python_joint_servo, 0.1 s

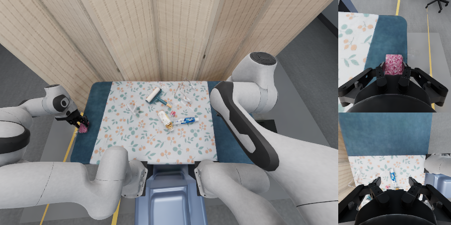R joints -1 -40 0 -153 0 113 46, 335 -254 304, 1 1 -100, -100 4 -1, 85. L joints 85 40 -43 -111 47 108 146, 307 669 43, -47 -3 -88, -7 100 1, 52. Camera 69 6 868, 38 1 -92, 0 -100 -1
right.servo_j([-0.016, -0.697, -0.002, -2.667, 0.007, 1.975, 0.805])
right.gripper.move(0.085)
left.servo_j([1.492, 0.703, -0.747, -1.937, 0.829, 1.889, 2.555])
left.gripper.move(0.052)

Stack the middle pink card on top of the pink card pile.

left.servo_j([1.485, 0.726, -0.735, -1.917, 0.841, 1.892, 2.559])
left.gripper.move(0.026)
